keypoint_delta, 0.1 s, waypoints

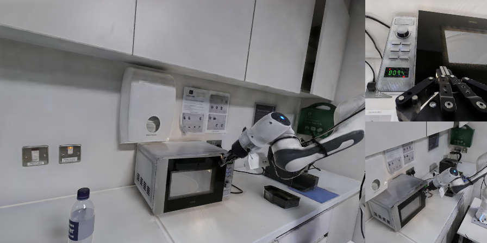R 211 259 807, -40 72 57, -82 -1 -57, 0. Camera 484, 1 10 99, 99 -10 0

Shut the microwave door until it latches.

R496502502503500501503501501
